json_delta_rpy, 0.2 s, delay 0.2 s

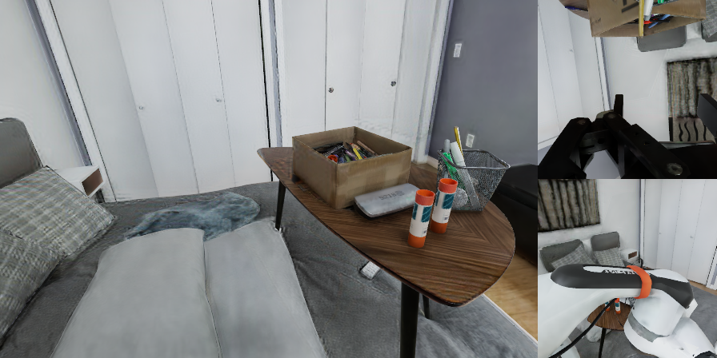R 379 -158 236, 75 63 -22, -62 78 10, 70. Camera 34 463 335, 87 -25 -42, -31 -95 -6

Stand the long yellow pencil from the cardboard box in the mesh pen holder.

{"done": true}
